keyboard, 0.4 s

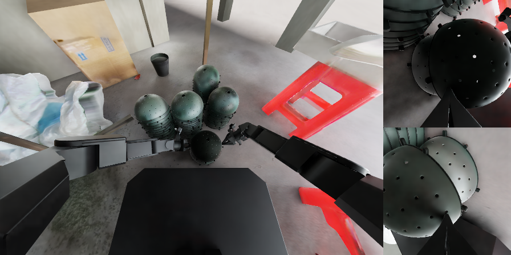R 201 640 252, -65 73 -19, 75 61 -25, 0. L -13 639 237, 73 65 22, 69 -68 -26, 0. Base. Camera 771, 0 87 50, 100 0 0

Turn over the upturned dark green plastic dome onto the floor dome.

R> a5 f2 j1 L> d5 f2 s2 l1
